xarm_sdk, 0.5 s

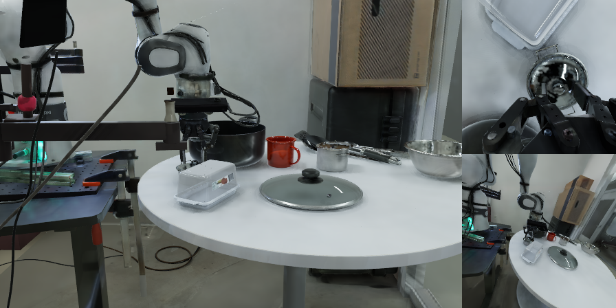R 377 -21 59, -2 1 -100, -100 -2 2, 41. Camera 341 -1095 346, 12 96 -25, 99 -13 0
arm.set_servo_cartesian([376.9, -20.9, 59.0, 178.7, 0.4, -89.0])
arm.set_gripper_position(426)

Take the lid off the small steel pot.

arm.set_servo_cartesian([378.8, -21.1, 58.9, 179.6, 0.2, -88.3])
arm.set_gripper_position(422)
